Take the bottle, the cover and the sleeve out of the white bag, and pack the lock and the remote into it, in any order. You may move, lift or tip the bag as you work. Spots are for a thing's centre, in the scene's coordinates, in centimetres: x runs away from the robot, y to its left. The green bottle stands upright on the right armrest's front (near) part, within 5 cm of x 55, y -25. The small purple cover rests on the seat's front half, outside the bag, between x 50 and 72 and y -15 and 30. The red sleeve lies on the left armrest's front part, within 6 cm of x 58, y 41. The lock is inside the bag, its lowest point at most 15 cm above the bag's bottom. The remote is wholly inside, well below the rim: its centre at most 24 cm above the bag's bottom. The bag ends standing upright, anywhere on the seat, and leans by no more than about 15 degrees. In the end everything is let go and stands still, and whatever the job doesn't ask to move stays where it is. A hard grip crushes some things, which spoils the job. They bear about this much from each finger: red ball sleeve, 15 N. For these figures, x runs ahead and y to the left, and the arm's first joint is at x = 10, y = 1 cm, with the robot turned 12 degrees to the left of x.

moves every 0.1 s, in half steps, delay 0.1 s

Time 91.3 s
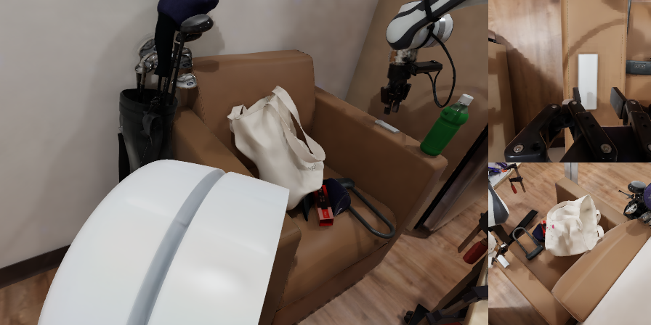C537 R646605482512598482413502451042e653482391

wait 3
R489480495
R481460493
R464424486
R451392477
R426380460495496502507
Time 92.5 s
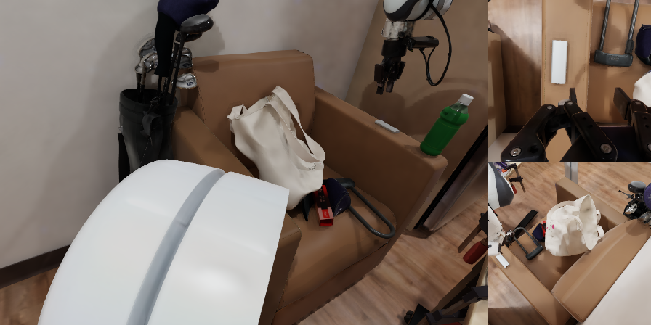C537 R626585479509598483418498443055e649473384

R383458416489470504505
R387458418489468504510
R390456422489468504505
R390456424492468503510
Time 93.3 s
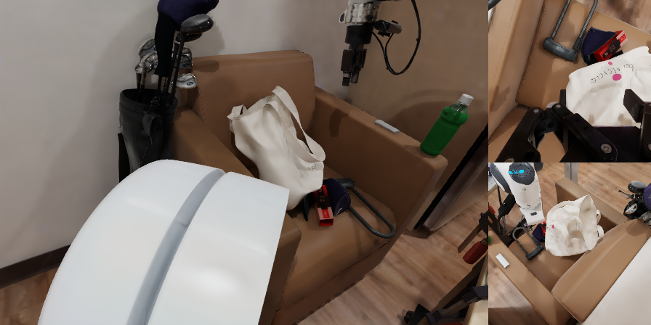C537 R586576460507597479440487421076e639469378

R385498439493470501500
R383516443494472499500
R383528447494472499500
R400530458494476499500
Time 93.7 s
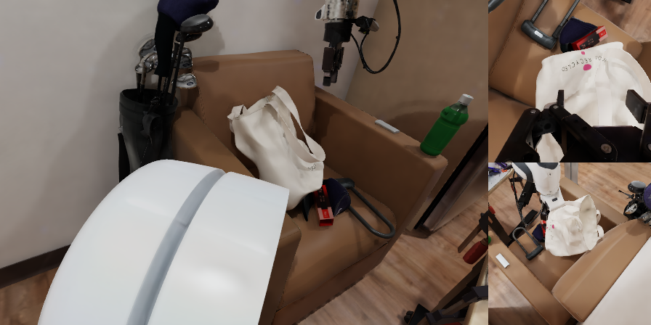C537 R566576450507597477453483413076e633472376

R417528469496478498500
R455518486497486496500
R483508498498492495500
R502500505499496493500
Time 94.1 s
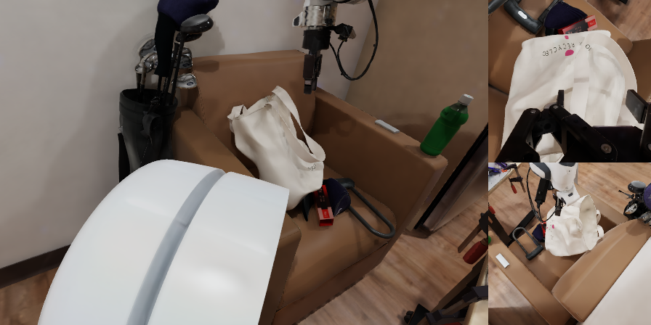C537 R555580445507597476460480411076e628478377

R508496506501496494500
R510494503501496494500
R511496501501496494500
R507498499
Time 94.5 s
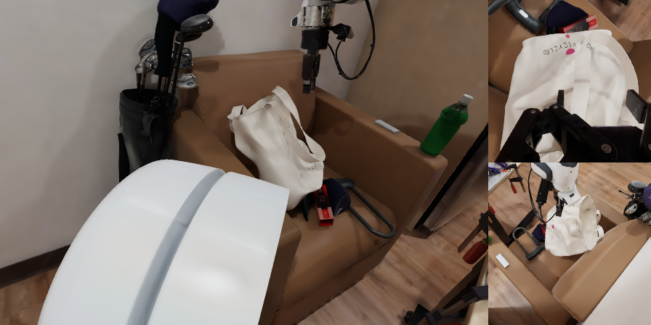C537 R556580446508597476461481410076e627479377

hold
hold
hold
hold
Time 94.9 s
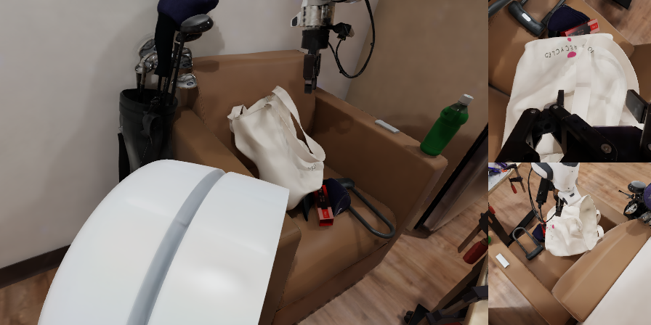C537 R556580446510597476461481410076e627479377

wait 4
R503518495502502501500
R504536488
R506564479504506504500
R507586472505506507500
R510578471505508507500
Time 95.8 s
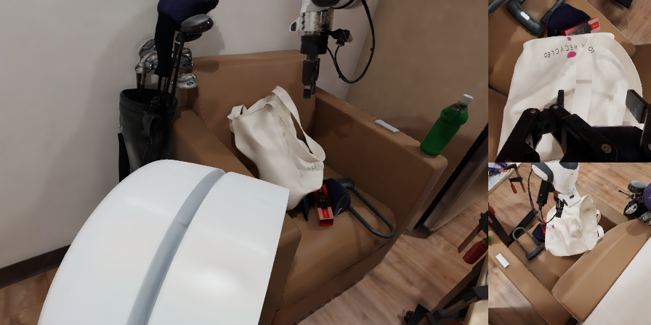C537 R556586445509597477462482409076e627480378

R514580469504510506500
R516578468505510507500
R514566471505510507500
R515564474504510506500
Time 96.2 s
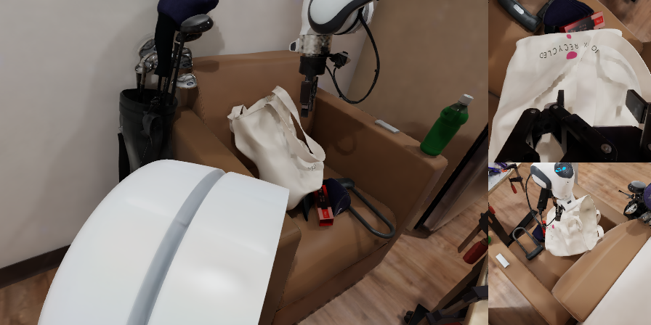C537 R557599441507597479461483409076e627480378

R514558478502510505500
R512552481502510505500
R510546485502508505500
R508540488501508503500
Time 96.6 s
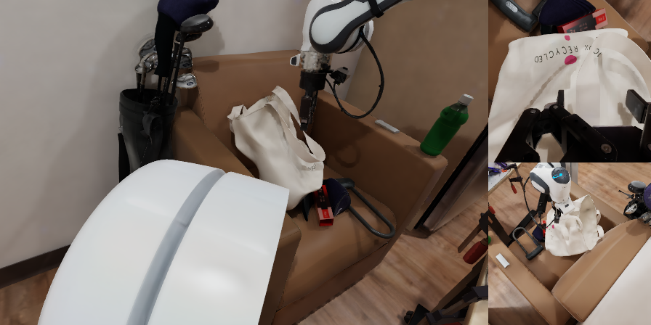C537 R558607438505598479461483410076e626481378

R507532490501508503500
R505526494501508503500
R504520496503508504500
R504518496503508504500
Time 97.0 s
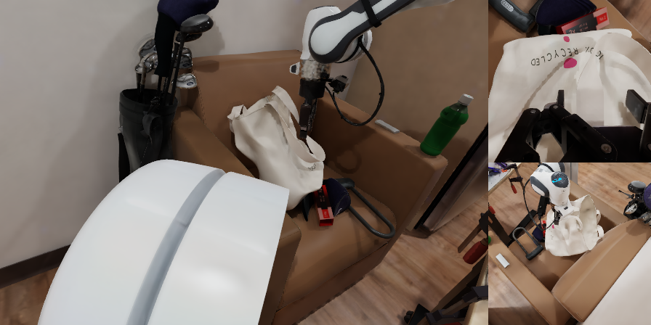C537 R558612437505598479461482410076e626483379

R505518494503508504500
R505518494501508503500
R505518494501508503500
R504514496501508503500
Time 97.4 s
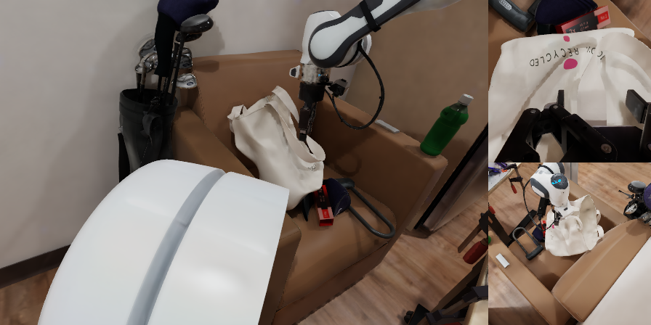C537 R558614436505598479461482410076e626484379

R504508497502508501500
R504504497504508502460
R503502499504508502460
R503502499504506502460
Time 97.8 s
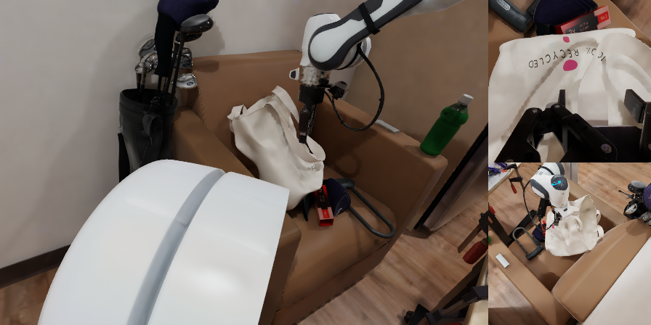C537 R558615436505598479460482410063e626484380

R505502498502506501460
R506500496502506501460
R506498496502504501460
R506496496499502502466
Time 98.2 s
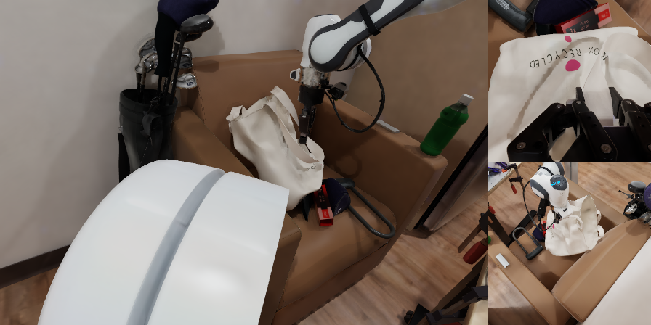C537 R558615436504598480458483411034e626484380

R505496498499502502466
R505496498499502502466
R504496497
R504496497
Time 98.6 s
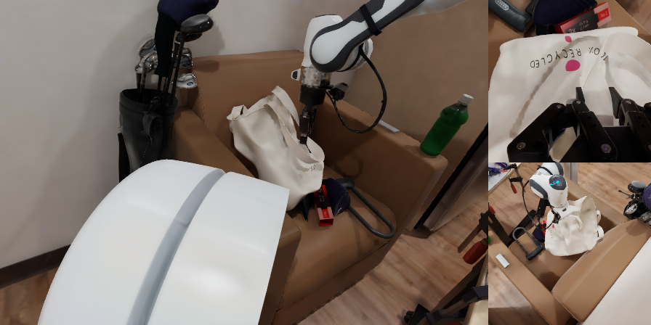C537 R559615436503598480457483411034e626484379

R503496499
R501496498
hold
hold
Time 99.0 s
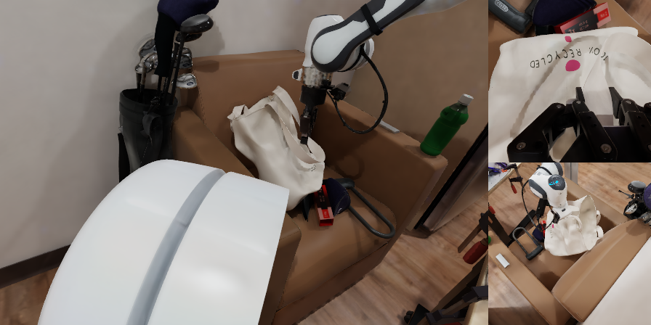C537 R559615436503598480457483411034e626482379

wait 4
R499480497
R500464496498500499490
R503434495498502499490
R503408490496504500490
R505392487496508500490
R508386484496508500490
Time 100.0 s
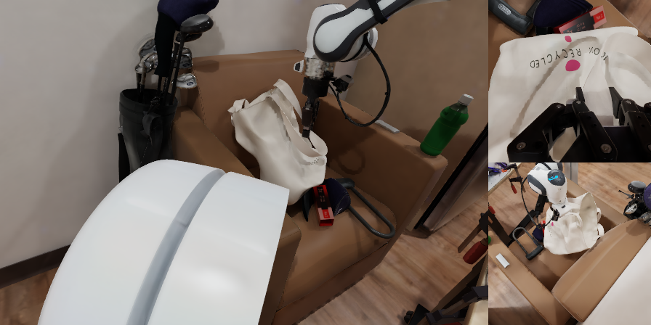C537 R559605436503598479456482412034e628477377

R509380478493520501490
R511378474488532501490
R511372470483546503490
R512368468479556503490
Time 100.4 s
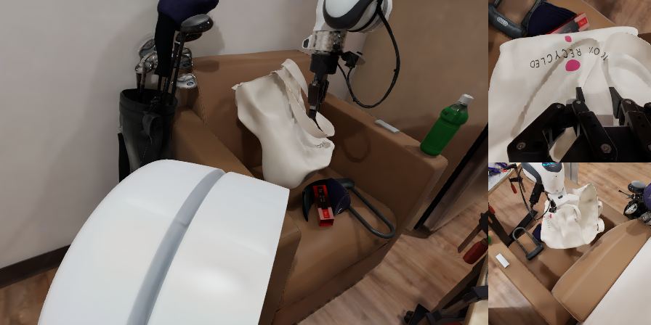C537 R560587433499597474447478418034e633468372

R509368464479560503490
R504370462477562502490
R494386454477564502490
R488402449477564502490
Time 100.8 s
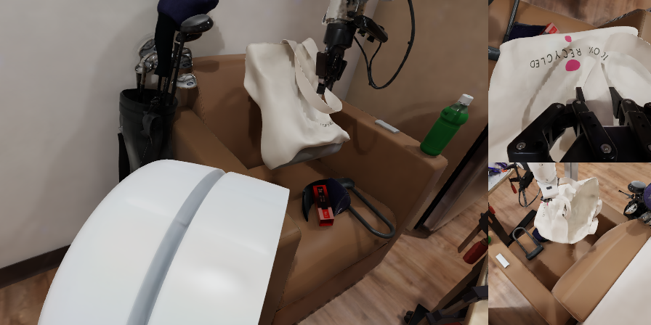C537 R561568429487593465426468441034e639459367

R482424446477564502490
R481440445477564502490
R476450445477564502490
R473454448477564502490
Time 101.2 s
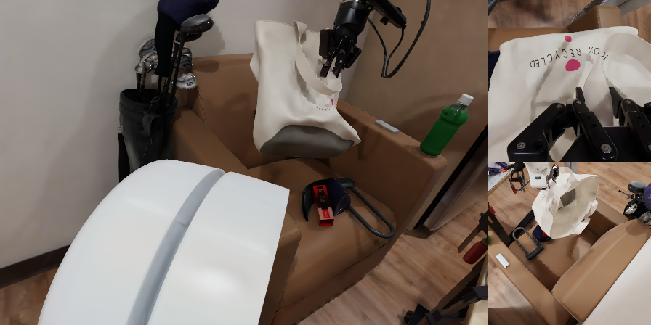C537 R558557421474588460413460470034e643452360

R465460449479566503490
R464462448479566501490
R460466446479566501490
R460468446479566501490
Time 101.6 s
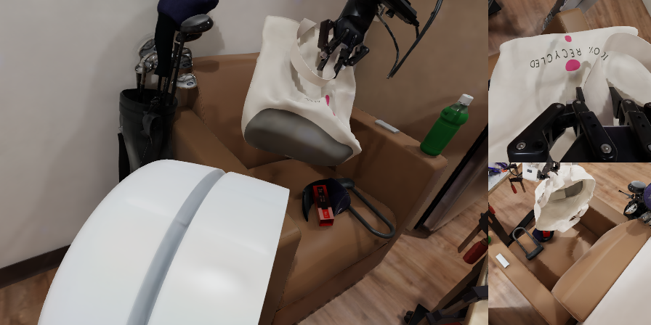C537 R552552412459582460410457503034e646447354

R447472437479566501490
R436474427479566501490
R415482412479566501490
R401490403478564500490
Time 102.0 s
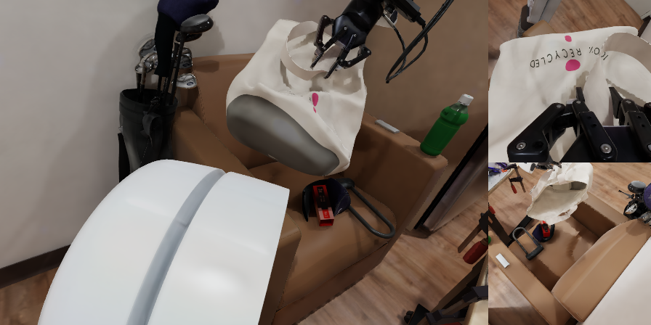C537 R543550402446577466417457536034e648444346

R391498397478564500490
R388502398477564502490
R395516411479560503490
R404526424479554501490
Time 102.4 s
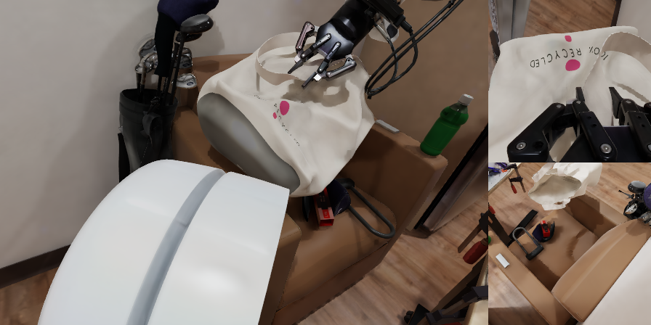C537 R527551385436573476433461563034e645442340

R425550449486538502490
R437570470488524501490
R449574490493512501490
R454572502496506503490
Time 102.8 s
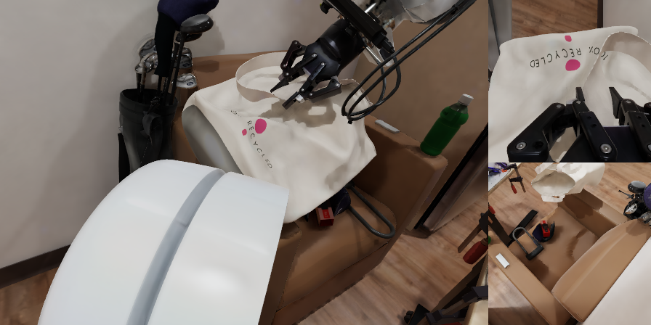C537 R521560376434573482442466574034e641444339

R456544511
R455520513
R458500512
R459490510
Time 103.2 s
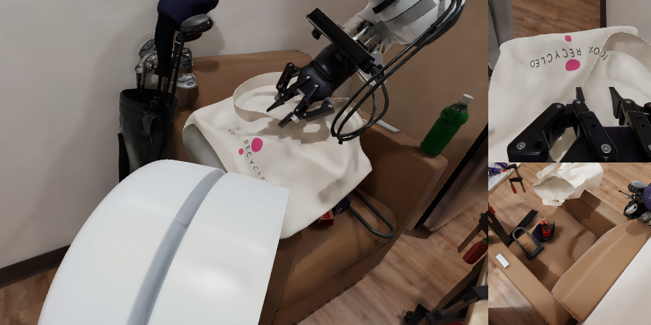C537 R521567376434573481442467575034e637447343

R462488508
R464490509
R470494507
R479500505
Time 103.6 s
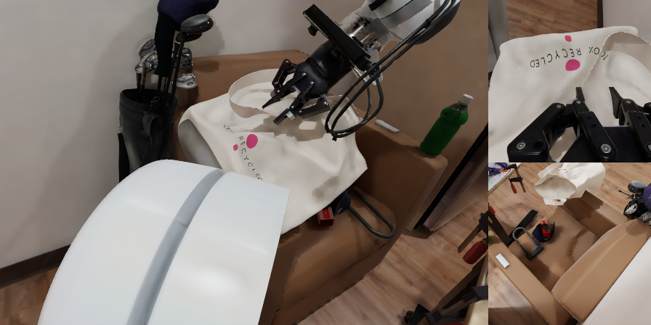C537 R517565377432571482444465575034e636447344

R487504503
R496504500
R500502500
hold
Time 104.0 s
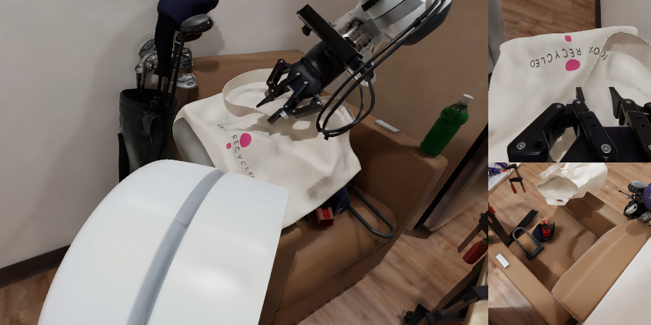C537 R515566377432571482444465575034e635448345

R503498499
R503496499
R505512498498500504490
R506526496498500508490
R506532496498500508490
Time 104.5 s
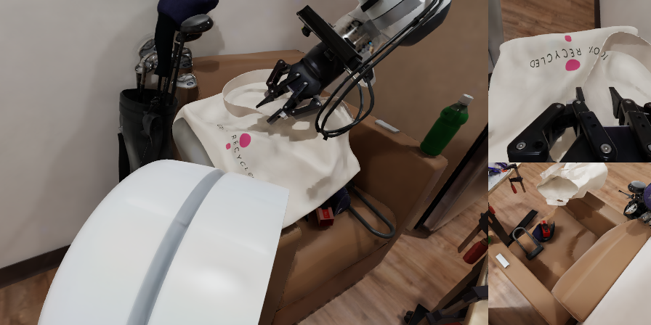C537 R515566377430570482445464576034e634449346

R508536497499500506490
R506532501499500506490
R504526502499500506490
R502522505499500506490
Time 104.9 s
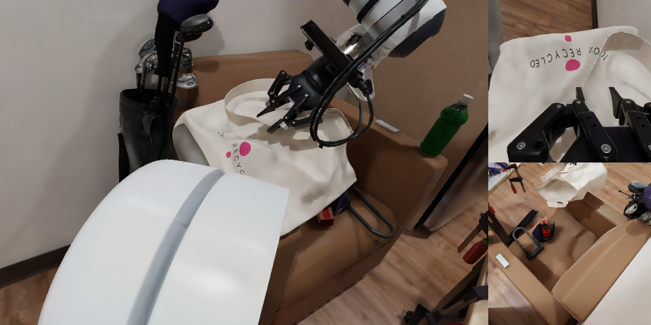C537 R516571376428568483447463576034e633450348

R500514504
R499512506
R497512505
R498514504
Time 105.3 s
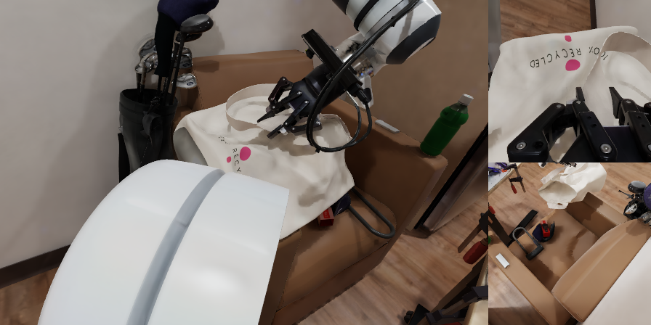C537 R516574376428567483447462576034e632451349

R498512504
R500508504
R500504504497498501536
R501504503497498501536
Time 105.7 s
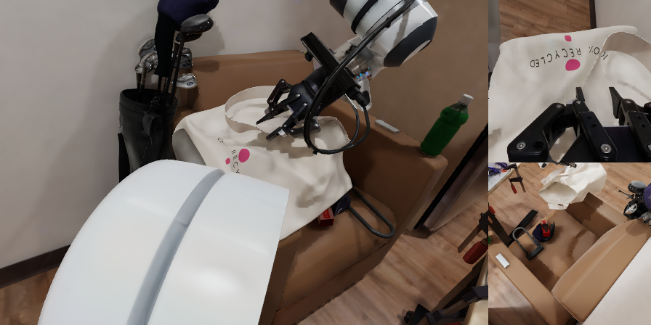C537 R516575376427567483447462576034e631452350

R503504504497498501536
R504506502497498501528
R504508500497498501518
R503506499497498501509
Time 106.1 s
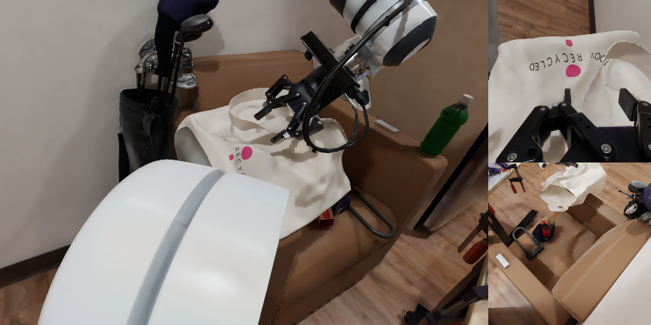C537 R516574377427566483448462576070e631452351

R504506497
hold
hold
hold
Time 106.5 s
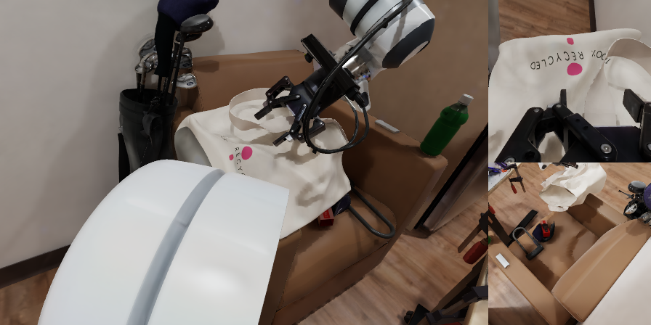C537 R516575377427566482447463576071e632453351

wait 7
R514486503
R526476506
R550454512
R569436515
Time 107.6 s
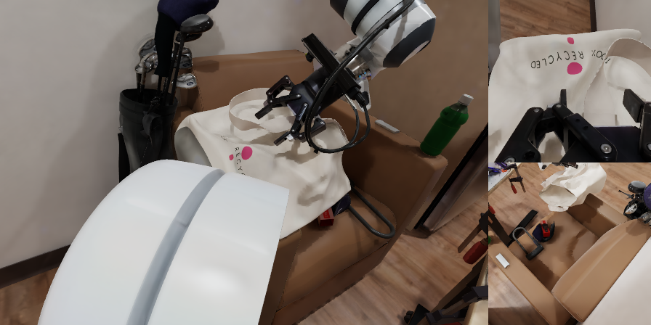C537 R518574378427565481447462575071e634451350

R586420521499500497500
R596412526500500496500
R606404543502494492500
R611402556503490490500
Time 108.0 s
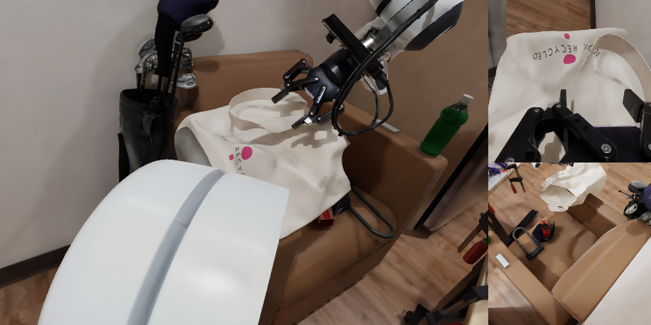C537 R528564384428566480444461573071e642445345

R616408572503488490500
R619416580503486490500
R620442586507476486500
R618464589512466481500
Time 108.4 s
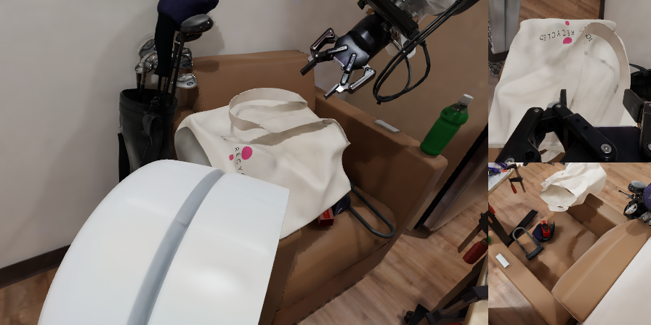C537 R545552397434571476434461565071e651441339

R612488593514460480500
R604504600514458480500
R597514605516454481500
R592524610516452481500
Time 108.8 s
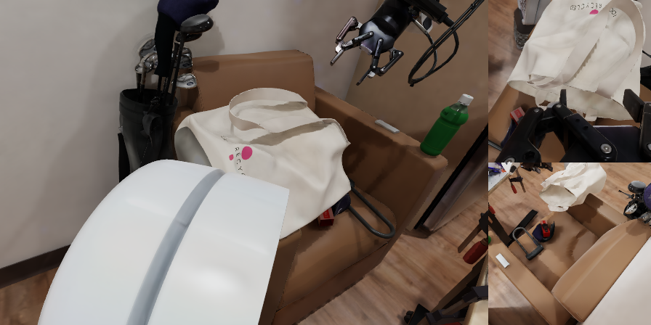C537 R565552410449580470418465545071e654441342

R590530615515450483500
R589532617515450483500
R590532619517448484500
R590534619517448484500
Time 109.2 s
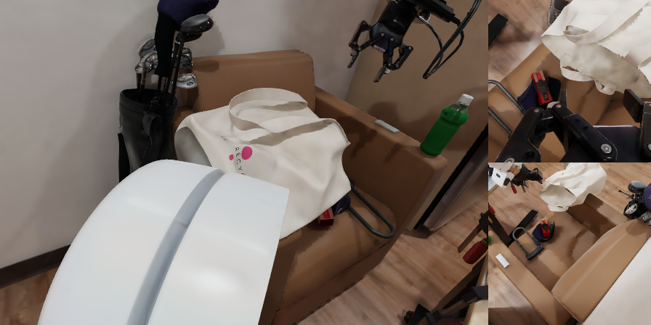C537 R583557425467588467406472520071e654444352

R590536619517448484500
R588538619515448483500
R588542619514452485494
R587546620513458487494
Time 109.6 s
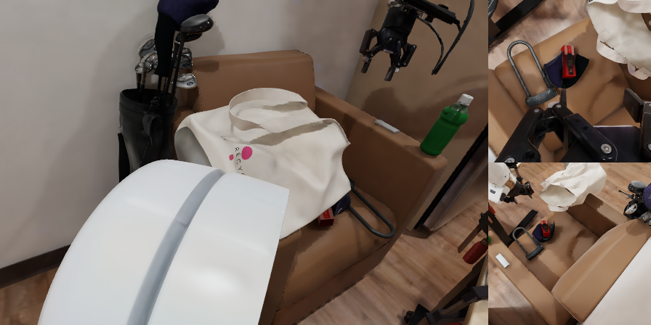C537 R599562441484594469402481493069e653450362

R586552618513462488490
R587556616511462488495
R587558616511464488490
R584560617511464488494
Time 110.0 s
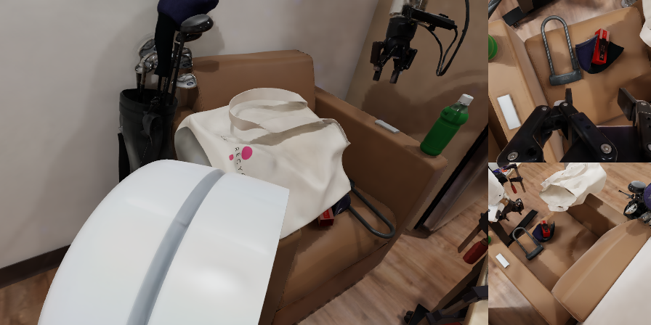C537 R616570456497596473404490475058e653456371

R583566614513462488489
R583572614513462488494
R580586608513468491494
R575598603513474493500
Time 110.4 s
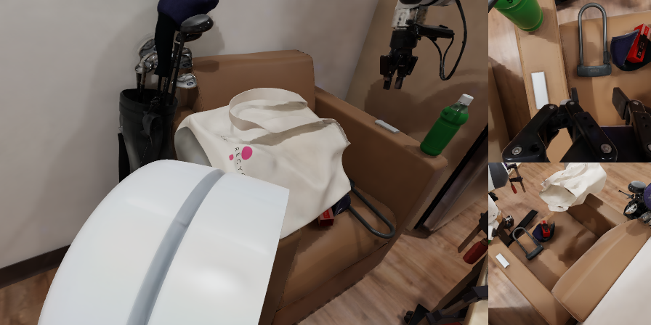C537 R631580469508597478409498458047e654465379

R568614586508482497500
R561626574507488499500
R548616560506492501500
R536602552506494501500
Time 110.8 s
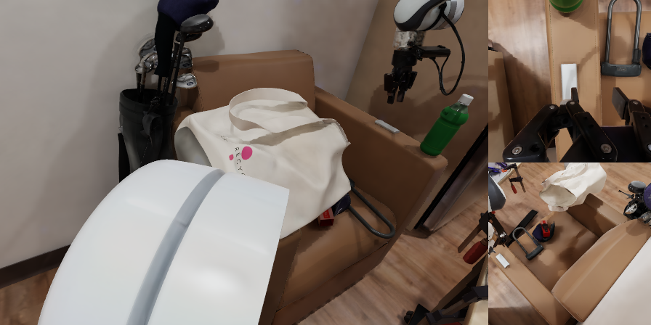C537 R644598477511597479411500454046e656474387

R514562543506494501500
R499530538506494501500
R488506532506496501500
R486496529506496501500
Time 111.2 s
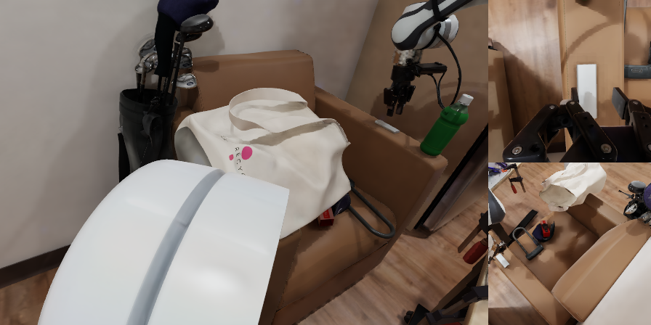C537 R647606479510597480412500453046e657480391

R486496524504496500500
R487498521504496500500
R488502514
R491504509
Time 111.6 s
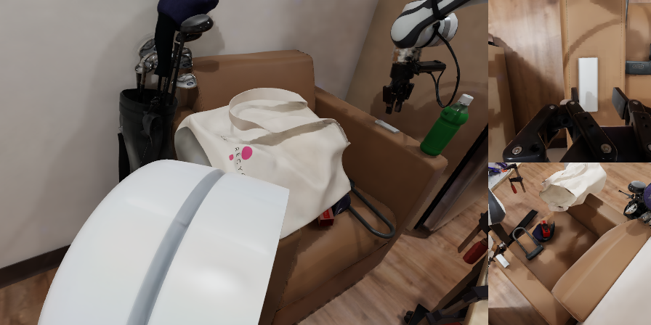C537 R646605482510598481412500453046e657481391

R495506506
R500504504
R503502504
R504500502
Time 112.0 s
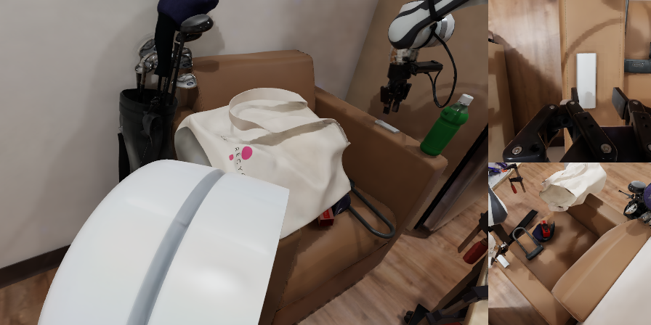C537 R645606482511598482412501452046e656482391

hold
hold
hold
hold
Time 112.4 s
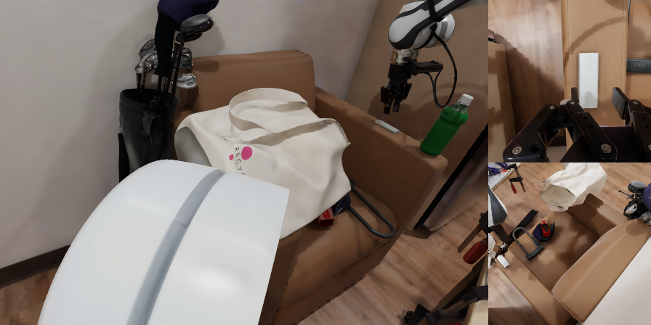C537 R646606483511598482412501452046e656482391

R500504496
R500510496
R501514494
R502518492
R503520490
R501520489
R501520489
